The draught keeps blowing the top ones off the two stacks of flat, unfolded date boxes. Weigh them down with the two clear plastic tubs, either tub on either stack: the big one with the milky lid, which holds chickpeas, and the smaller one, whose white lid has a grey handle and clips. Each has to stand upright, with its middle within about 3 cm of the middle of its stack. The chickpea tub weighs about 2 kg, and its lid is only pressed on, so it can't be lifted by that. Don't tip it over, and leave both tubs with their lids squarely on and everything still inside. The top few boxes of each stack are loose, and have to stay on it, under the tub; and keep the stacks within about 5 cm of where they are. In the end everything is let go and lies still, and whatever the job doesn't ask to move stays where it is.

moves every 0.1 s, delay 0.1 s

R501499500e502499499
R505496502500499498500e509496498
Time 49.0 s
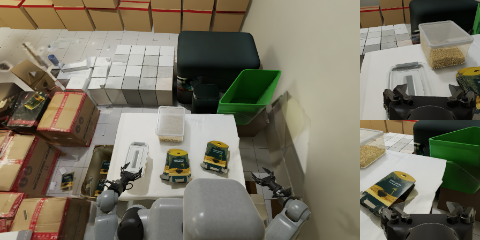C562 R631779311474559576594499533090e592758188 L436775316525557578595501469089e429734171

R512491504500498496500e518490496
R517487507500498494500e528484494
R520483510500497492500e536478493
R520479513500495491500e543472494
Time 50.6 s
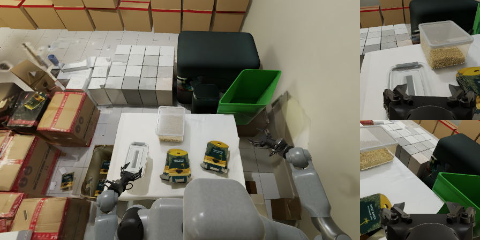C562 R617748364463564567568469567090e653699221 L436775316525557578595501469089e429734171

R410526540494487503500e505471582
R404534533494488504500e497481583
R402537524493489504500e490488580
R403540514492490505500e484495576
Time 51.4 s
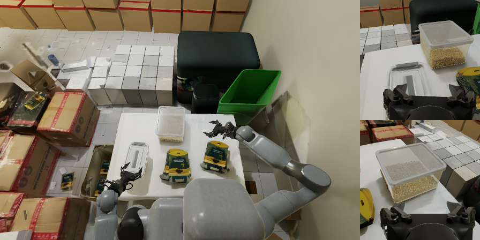C562 R547771380440566545552490585090e645689277 L436775316525557578595501469089e429734171

R437529487494496504500e476512538
R449523488495497503500e480511530
R462517489496497502500e484509521
R478511493497498501500e490506513
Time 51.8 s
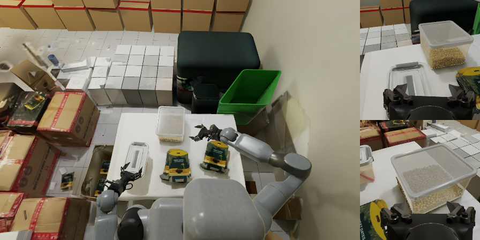C562 R524780375435566537548499588090e637692290 L436775316525557578595501469089e429734171

R491505498e496503505
R498502500
hold
hold
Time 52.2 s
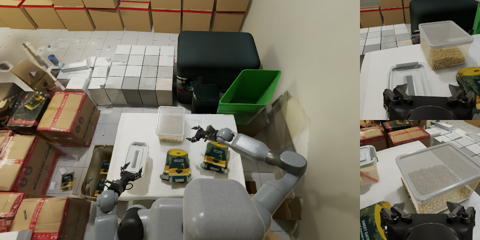C562 R520782374434567535547501588090e635694293 L436775316525557578595501469089e428734171

hold
R500502500 L502502505500501501500
R500502500 L504503510500503501500
R500505500 L508506521500506503500e466502524
R500507500 L510510529500508504500e454502535
R500506500 L509508521500507502500
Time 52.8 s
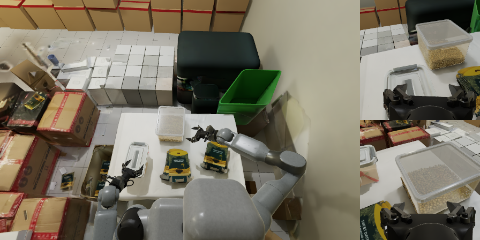C562 R520783374434566535547501588090e634694293 L438777322527558577593504464089e421735177

R500506500 L508509521500506502500
R500507500 L510510528500508504500
R501509499 L511511532500509505500e459496546
R501510499 L511511532500509504500e459490548
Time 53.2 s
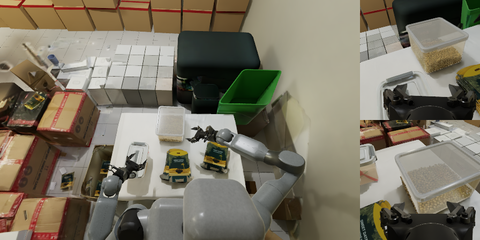C562 R520785374434566535547501588090e634695294 L442780332533559574588508454089e407737191

R501509499 L512513531500510504500
R500509499 L510512532500509504500
R500509499 L510512533500509505500
R501510499 L510512534501509505500e476487553
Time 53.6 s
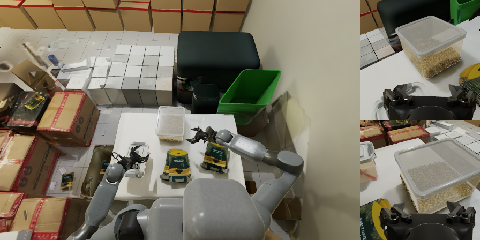C562 R520788374434566535547501588090e633696294 L447785345539561569581513442089e393735210

R501509499 L510511533500509504500e480486552
R501509499 L509513531499509505500
R500509499 L510511532500509505500
R501509499 L509510530501508504500
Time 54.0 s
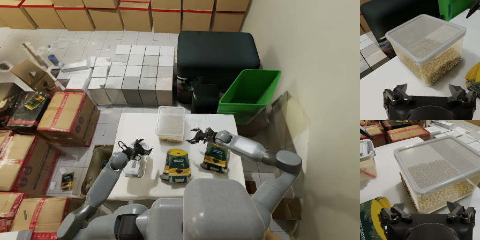C562 R520791374434566535547501588090e633697295 L451789358544564563571518432089e387732229

R501506499 L505506521501504502500
R501505499 L504506517500503502500e501500522
R500505499 L505506516500504502500e501499523
R500505499 L504505515500504502500
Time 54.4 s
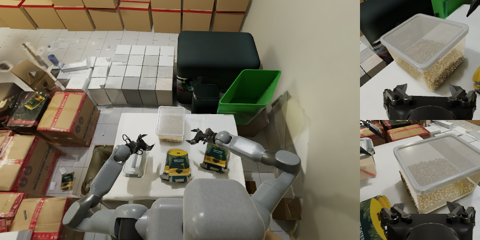C562 R520793374434566535547501588090e632698295 L454792366546565560565521427089e388735240

R500504499 L503505512500503502500
R501504499 L503503510500503501500
R501504499 L502502509
R501503499 L501502506
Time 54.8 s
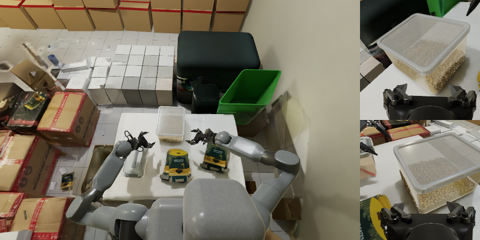C562 R520794374434566535547501588090e632699295 L455793371548566558561522424089e389736246

R500502500 L501502504500501501500
R500502500 L501502504e499496508
R500502500 L502501506500502501500e499496509
R501502500 L501501505
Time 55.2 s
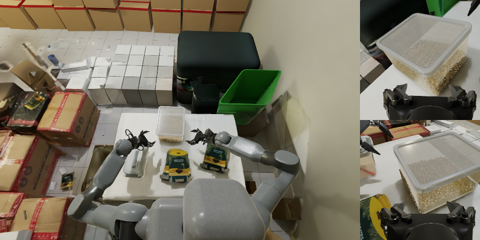C562 R520794374434567535547501588090e632699295 L456794373548567557560523423089e389736249

R500502500 L500501506
L501502503
hold
hold
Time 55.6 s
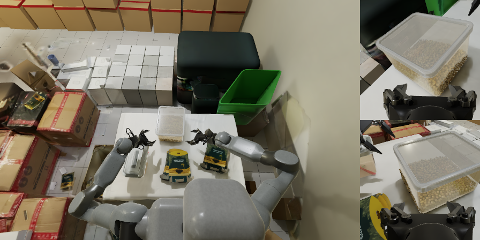C562 R520795374434567535547501588090e632699296 L456794374548567556559523422089e390736251

hold
R493511505 L506511506
R486521511 L512522510
R481526512 L516527512
R480524513 L516525513
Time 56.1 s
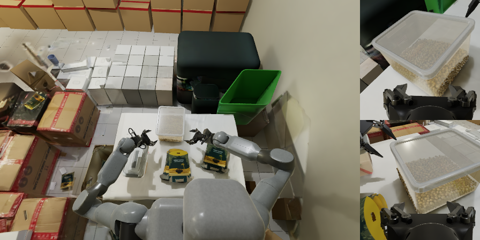C562 R517800377434567535547500588090e628702299 L459800377548567556558523422089e393740254

R482520512 L514520513
R484516510 L512518510
R488511507500500501489 L507512508500500501490
R491508504500500501489 L505509505500500500490
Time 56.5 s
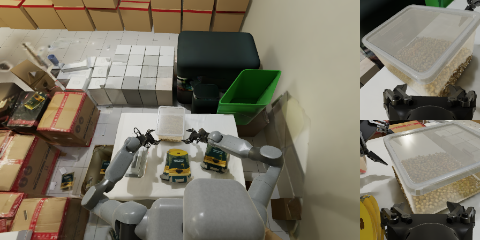C562 R511807381434567535547500588089e621707304 L465808382548567556558523422088e398745258

R491502500500500501470 L506503502500501499470
R490497497500499501475 L508500499500501499476
R492496497499499501483 L506498499500501499484
R494497498499499501494 L507499498500501499492
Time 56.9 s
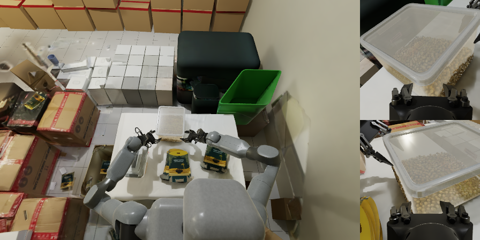C562 R509809381434567535547500588062e619708305 L466809383549567556558523422066e400746260

R494496498 L506499498500501499492
R494496499 L506499498500501499492
R494496499 L507499498
R494496499500499501506 L507499498
R494496499 L506499498
R494496499 L506499498
R494496499 L506499498
R494496499 L506499498
R494496499 L506499498
R494496499 L506499498
R494496499 L506499498
R488494495500498502490 L513497496500502498490
R482491491500497503490 L519495493500503497504
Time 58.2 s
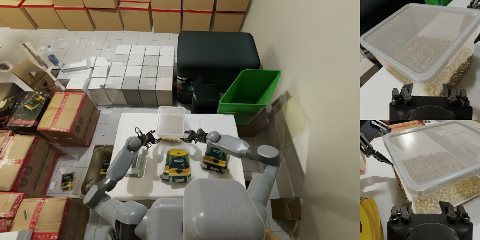C562 R509809381434567534547501588061e619708305 L466809383549567556558523422066e400746260

R477490488500498504504 L523493493500506496500
R473488485500499505500 L527492492500509495500
R472488482499503505500 L525493496500513495500
R471488479499507504500 L523493498500516496500
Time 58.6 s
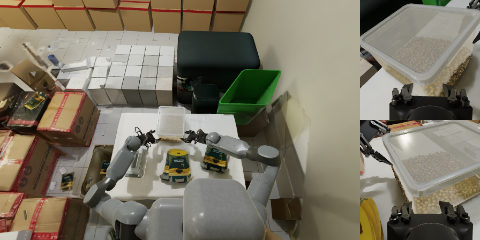C562 R509809381436567538551500586059e619709304 L466809383551567554555523420065e400745261

R469488476499509504500 L521494501500518496500
R467488474499510505500 L520494505500519497500
R464488474500511506500 L519495509501520497500
R462488474500512506500 L518496511501521497500
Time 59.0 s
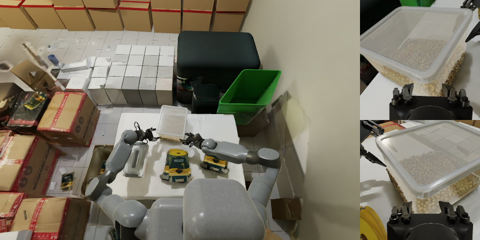C562 R509809379446567551568499573059e620712303 L466809386562567541537522410063e402742271

R460488475499512505500 L517496512500519498500
R459488477499511505500 L516497513500518498500
R459488480500508506500 L515497512501516498500
R459489482500506506500 L515498511500514498500
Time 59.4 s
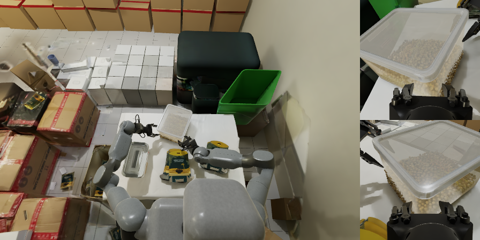C562 R507809376461566564584498554059e616720303 L466809391570567525514522403062e409739285

R462489485500504505500 L515498508500511499500
R464489486500502505500 L515499506500509499500
R473493487499500504500 L509500504500505499500
R482497489499498503500 L503501504500500500500
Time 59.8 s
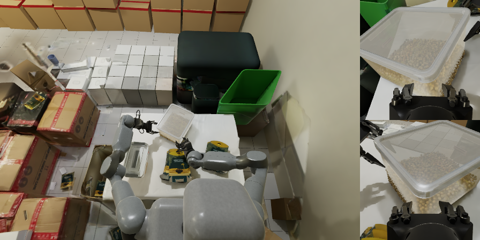C562 R504809374468566568590499543059e611725304 L466809395572567517502523403062e417736296

R484496491499497503500 L504501501
R484496492499497502500 L505501500
R484496492499497502500 L505501499
R484496492499497503500 L505501499
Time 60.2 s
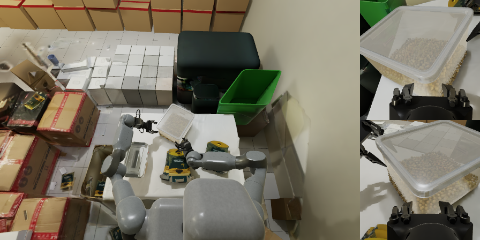C562 R503809373469566568590499543058e610725304 L466809396572567517502523403061e417735297

R484496492499497503500 L505501499
R484496492500497503500 L505501499
R484496492500496503500 L505501499
R484496492499496502500 L505501499
R484496492499497502500 L505501499
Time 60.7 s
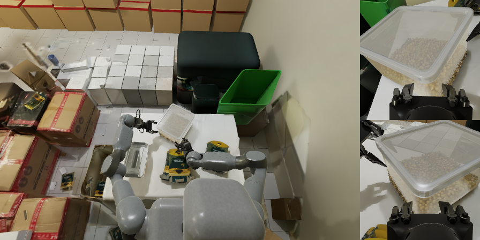C562 R503809373469566568590499543058e610725304 L466809396572567517502523403061e417735297

R484496492499497503500 L505501499
R484496492500497503500 L505501499
R484496492500497503500 L505501499
R484496492499497503500 L505501499
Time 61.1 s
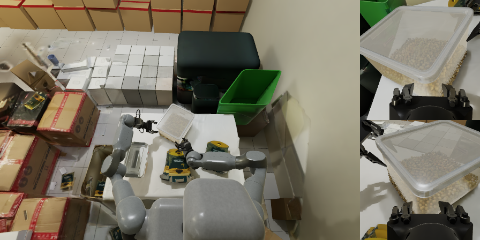C562 R503809373469566568590499543058e610725304 L466809396572567517502523403061e417735297

R484496492499496502500 L505501499
R484496492499496502500 L505501499
R484496492500497503500 L505501499
R484496492500497503500 L505501499
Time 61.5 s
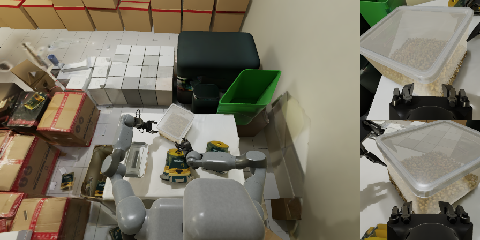C562 R503809373469566568590499543058e610725304 L466809396572567517502523403061e417735297

R484496492499497503500 L505501499
R484496492499496502500 L505501499
R484496492499496502500 L505501499
R484496492500497503500 L505501499
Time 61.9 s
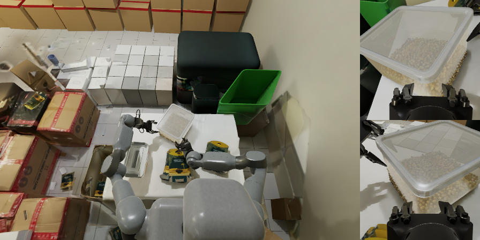C562 R503809373469566568590499543058e610725304 L466809396572567517502523403061e417735297

R484496492500497503500 L505501499
R484496492499497503500 L505501499
R485496492499497502500 L505501499
R485496492499497502500 L505501499
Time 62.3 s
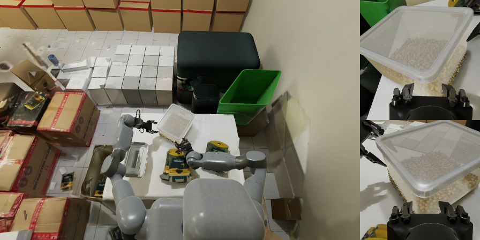C562 R503809373469566568590499543058e610725304 L466809396572567517502523403061e417735297

R484496492500496503500 L505501499
R484496492500497503500 L505501499
R485496492499497502500 L505501499
R485496492499497502500 L505501499
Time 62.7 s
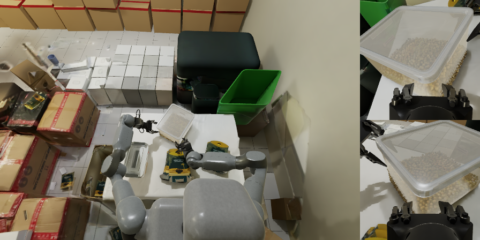C562 R503809373469566568590499543058e610725304 L466809396572567517502523403061e417735297

R484495493499497503500 L505501499
R484495493500497503500 L505501499
R484496493500497503500 L505501499
R485492497500496504500 L511499498500502498506
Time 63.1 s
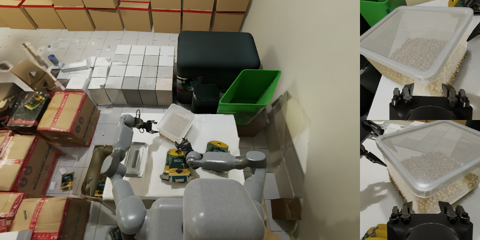C562 R503809373469566568591499543057e610725304 L466809396572567517502523403061e418735297

R485489502500495505500 L516497496500504497500
R479486501501495505500 L520496496500505497500
R473484500502496505500 L523495495500505497500
R471484499502497504500 L520495497500505497500
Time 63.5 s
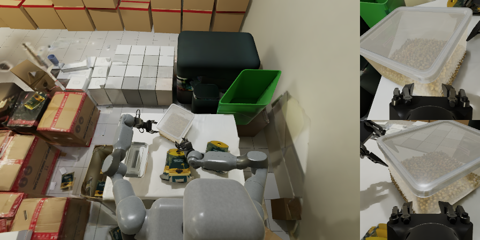C562 R503809373466566567590501544057e611725304 L466809396572567516501523403061e418735298

R469485498502497504500 L517496499500505497500
R466485497503497504500 L514497500500504498500
R465485496503497505500 L513498501499504498500
R466485496502497505500 L513498500499504498500e509493510
